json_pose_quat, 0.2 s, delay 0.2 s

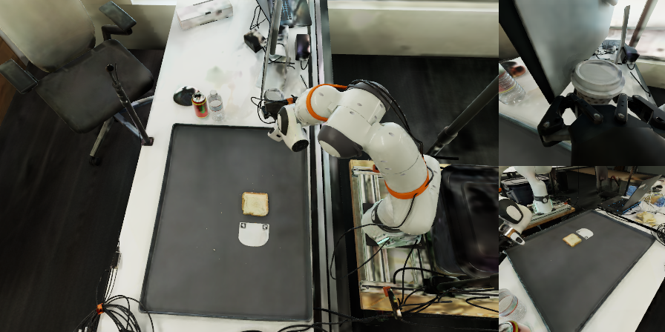R 433 -536 81, 32 -88 -36, -94 -33 -1, 76. Camera 473 392 1272, 3 -45 -89, -100 -6 -1
{"arm": {"position": [0.433, -0.536, 0.081], "rotation": [0.322, 0.671, -0.478, 0.466], "gripper": 0.076}}

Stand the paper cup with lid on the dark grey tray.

{"arm": {"position": [0.415, -0.501, 0.130], "rotation": [0.325, 0.675, -0.474, 0.462]}}
